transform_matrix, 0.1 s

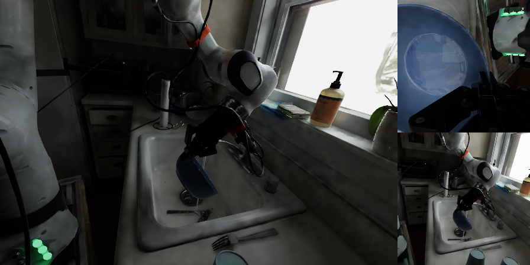R 353 -75 162, -68 15 -72, -68 24 69, 5. Camera 122 -419 441, 56 71 -42, 81 -58 11
matrix: -0.277 -0.683 -0.676 0.353 -0.959 0.236 0.154 -0.075 0.054 0.692 -0.720 0.162; gripper: 0.005

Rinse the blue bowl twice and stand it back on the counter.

matrix: -0.288 -0.480 -0.828 0.375 -0.958 0.147 0.248 -0.074 0.003 0.865 -0.502 0.178; gripper: 0.000
